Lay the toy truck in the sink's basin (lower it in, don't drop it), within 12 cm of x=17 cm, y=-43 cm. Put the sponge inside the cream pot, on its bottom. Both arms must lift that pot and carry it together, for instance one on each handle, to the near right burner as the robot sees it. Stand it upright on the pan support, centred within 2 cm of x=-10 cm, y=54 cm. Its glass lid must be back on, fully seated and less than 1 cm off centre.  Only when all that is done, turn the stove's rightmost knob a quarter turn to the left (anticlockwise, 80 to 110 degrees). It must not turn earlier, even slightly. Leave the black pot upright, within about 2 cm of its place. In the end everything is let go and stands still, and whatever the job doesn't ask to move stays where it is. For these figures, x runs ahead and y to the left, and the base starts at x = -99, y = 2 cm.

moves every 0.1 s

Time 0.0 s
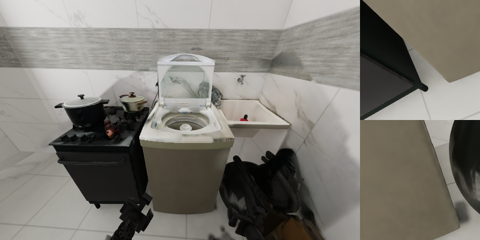C528 R579665321499541591593533486089e554648165 L460660324503559581585542466089e439650176 E500529

R499489500500500499500 L498487500498503500500 B500500497
R500478501499500498500 L495473499496505499500
R499463502500500497500e525505501 L491453501496509500500
R500456502500500496500e534507503 L486443503496510501500e460496531
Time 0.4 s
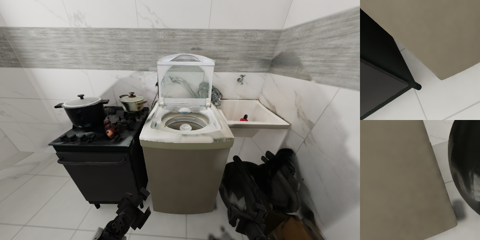C528 R578658320500544590594531485089e556648166 L460650323512564576582536456089e432649182 E500529

R500448503500498495500e535509509 L488439502494512500500e494508539
R501443503500498494500 L486434503495511500500
R499443504500498495500 L492432501493512497500e519517562
R496443504500499496500e516511528 L490424499491514496500e504510578
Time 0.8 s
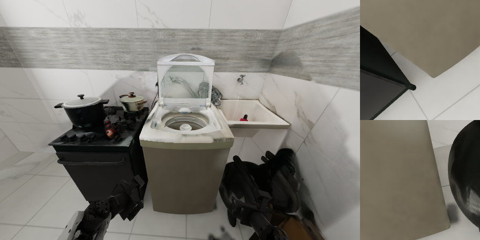C528 R577639320501547588596523487089e566651171 L457634323522570568575532443089e430651195 E500529

R498443505501499495500e520512534 L484413502491515498500e485500595
R499462505502498496500 L486428502494511499500e483497579
R502462504502500497500 L486423503493513499500e465475574
R500459502499500497500e563483521 L484420509494516500500e438449566
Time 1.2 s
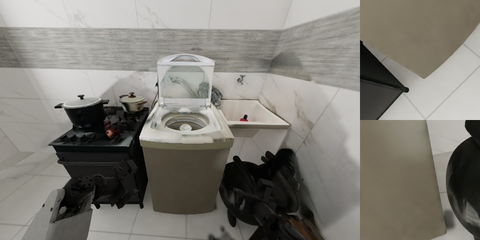C528 R572623327501548588597520488089e571651185 L451612328533574559568526431089e423647219 E500529

R498463502499498496500e569470512 L486439509494511501500e451446540
R501451503501499494500e556468519 L484442513494513502500e437431536
R501466502500499496500e545463507 L488461509494506503500
R499459503500498496500 L490457516493508504500e452432525
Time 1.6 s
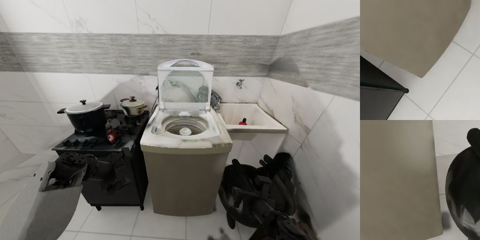C528 R570624322502549587598514490089e588654185 L446608328540578549556521420089e403640228 E500529

R500450502499499496500 L492450522490513504500
R497441502499499496500e549473545 L489439533489516506500e424394557
R497433504501498495500 L483431543489518509500e425380566
R503433505505498493500e548466541 L483429549487521509500e433367571
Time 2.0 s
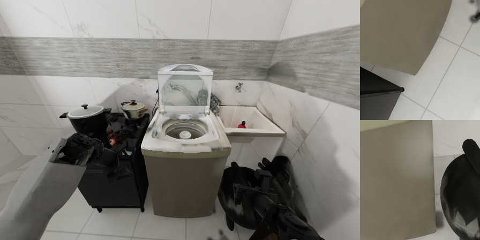C528 R570618323503552586599510490089e600653195 L447604336543582537545516412089e391629240 E500529

R501471504502500497500e525473514 L485460527493510506500e445405528
R499474502499501498500 L481454534492512507500e451397537
R498471501500498498500 L477448541490516508500e462391549
R500467501500499499500 L480456536491513507500e471403537
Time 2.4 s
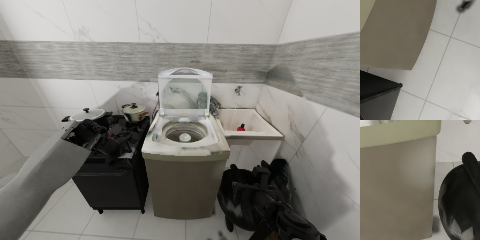C528 R568613324503551586600506494089e606650200 L446600342543587526533511406089e380613249 E500529

R502474502499502499500 L482464529494509505500e476415524
R501472502500501499500 L481459535492512506500e484413534
R499477501498501499500 L481469528494508505500e487426522
R500467501501500498500 L484460534493512505500e497427536
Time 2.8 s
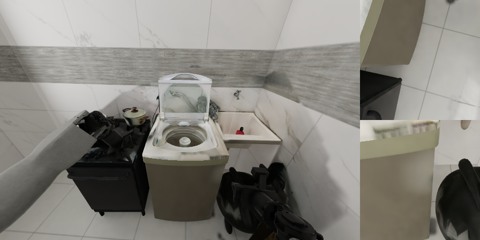C528 R571614324503551586600503494089e612649200 L448599350541590514522506403089e380599257 E500529

R500474501498501498500 L488469525495510504500e497437525
R501471502 L488466527495510504500e502439528
R500470502500500499500 L489464528494511504500e504438531
R500475501499501498500 L492470521497507503500e502445520
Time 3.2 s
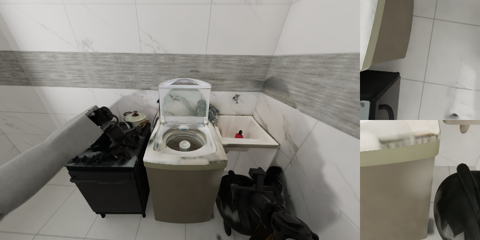C528 R568617325503552585600501495089e610650202 L443603358538592504511500401089e377593265 E500529

R501484502 L495479514499504501500e500463512
R502492502 L496486507
R502496501 L496493502
R502498501
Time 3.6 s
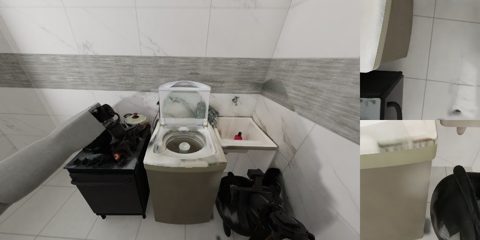C528 R569620326505552585600499494089e610651202 L443604363538593503507500400089e378591270 E500529

R502498501
R502498501
R501498501
hold
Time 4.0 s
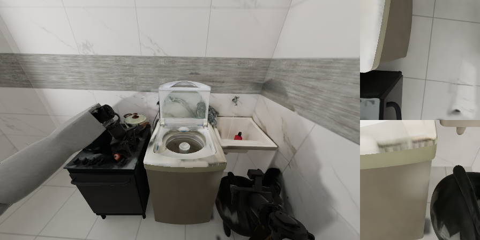C528 R569620327506552585600499494089e610651202 L443604363538593503507500400089e378591271 E500529

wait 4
B505501501
B510502502
B514503503
B518504503
B519505504
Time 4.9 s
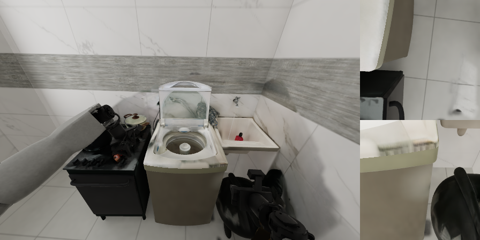C528 R566618326505552585600499495089e609649201 L440602360538593503509500400089e376588267 E500529

B519505504
B519506504
B519506504
B519506504
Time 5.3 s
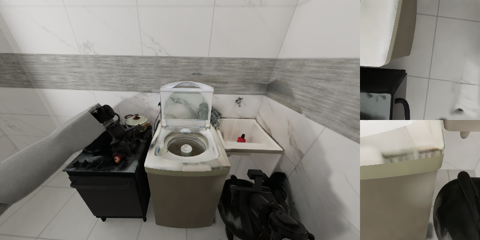C528 R567621325505552585600499494089e608652201 L441605361538593503508500400089e376592268 E500529

B519505504
B519505503
B519505503
B519505504
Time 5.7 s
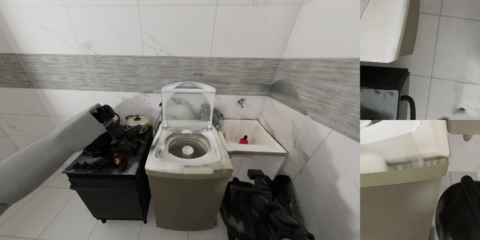C528 R569619325505552585600499494089e610651200 L442603360538593503508500400089e378590267 E500529

B520505504
B520505504
B520505504
B519505504
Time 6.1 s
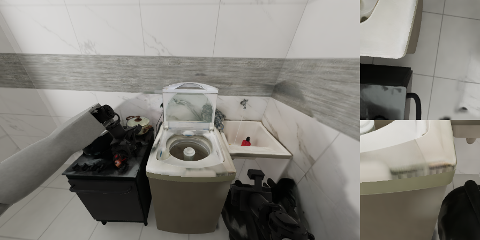C528 R566619325506552585600499494089e607650201 L440603362538593503507500400089e375589269 E500529

B519505504
B519505504
B519505504
B519505504
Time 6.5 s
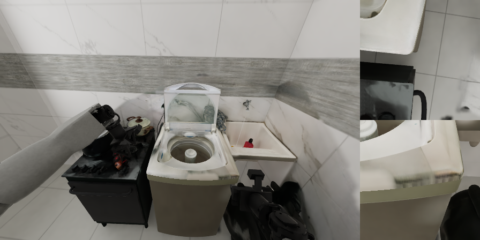C528 R567621325506552585600499493089e608652200 L442605362538593503507500400089e376591269 E500529

B519505503
B519506503
B519506504
B520506504
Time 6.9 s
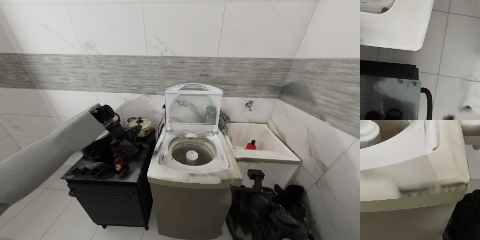C528 R566621330505552585600499494089e608652205 L440605366538593503508500400089e376591273 E500529

B520505504
B520505504
B519505504
B519505504
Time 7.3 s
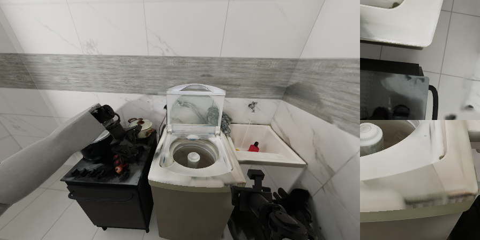C528 R566618326505552585600499494089e609649202 L440602362538593503508500400089e376589269 E500529

B519505504
B519505504
B519505503
B519505503
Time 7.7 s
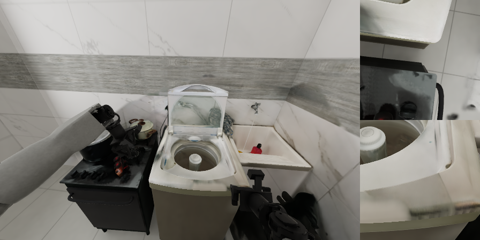C528 R568619323505552585600499494089e609650199 L442603359538593503508500400089e377589266 E500529

B519505504
B519505504
B520505504
B520505504
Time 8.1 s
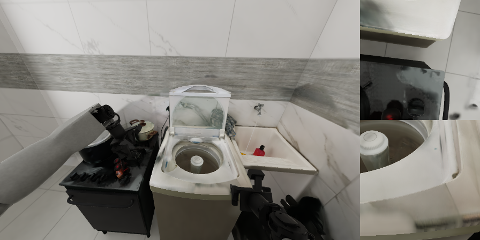C528 R568619325505552585600499494089e609650200 L441603361538593503508500400089e377589268 E500529

B520505504
B519505504
B519506504
B519506504
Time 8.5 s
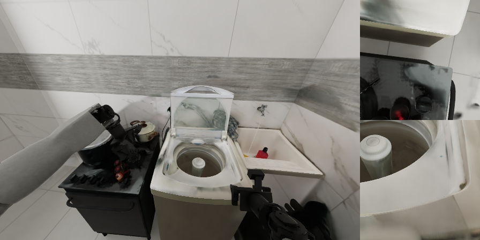C528 R570620327504552585600499495089e613651203 L443604362538593503509500400089e380590268 E500529

B519506504
B519505504
B519505504
B519505503
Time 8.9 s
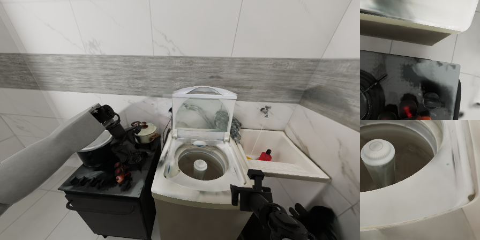C528 R566620325506552585600499494089e607651201 L440604362538593503508500400089e375591269 E500529

B519505503
B520505504
B520505504
B520505504
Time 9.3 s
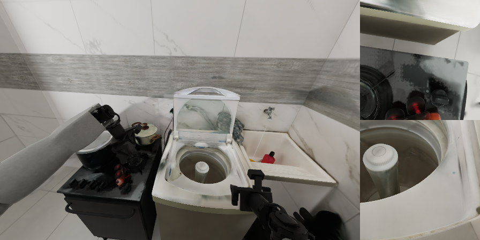C528 R567620325506552585600499494089e609651200 L442604361538593503508500400089e377591268 E500529

B520505504
B519505504
B519505504
B519505504
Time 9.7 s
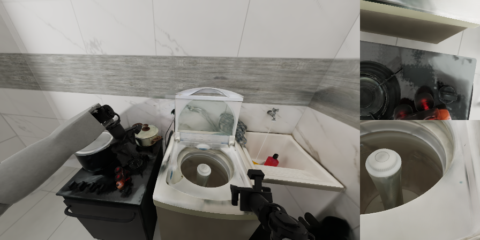C527 R567617328505552585600499495089e609648203 L441601363538593503509500400089e376587270 E500529

B519505504
B519505503
B519505503
B519505504
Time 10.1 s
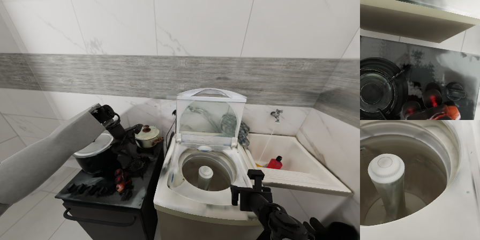C528 R566618325504552585600499495089e609649201 L440602359538593503509500400089e376588266 E500529

B519505504
B520505504
B520505504
B520505504
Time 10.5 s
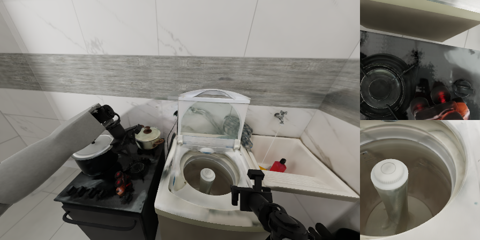C528 R565617326506552585600499493089e606648201 L439601362538593503507500400089e374588270 E500529

B519505504
B519505503
B519505503
B519506504
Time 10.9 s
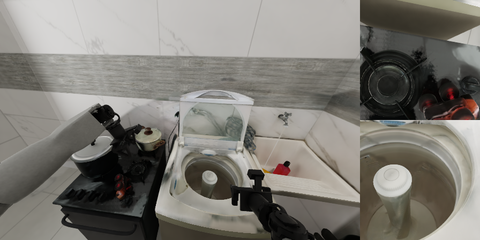C528 R567618327506552585600499494089e608649203 L441602364538593503507500400089e376589271 E500529

B519506504
B520506504
B520505504
B520505504
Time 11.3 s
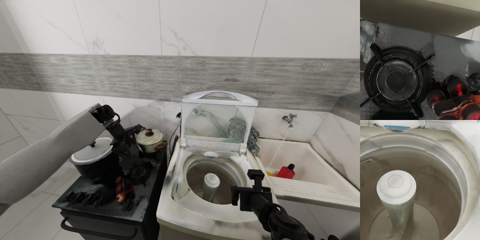C529 R569621325505552585600499494089e610652200 L443605361538593503508500400089e378592268 E500529

B519505504
B519505503
B519505503
B519505504
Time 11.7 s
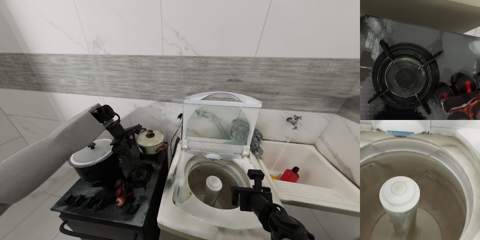C529 R569620327505552585600499495089e612651203 L443604362538593503509500400089e379591268 E500529

B519505504
B520505504
B520505504
B520505504
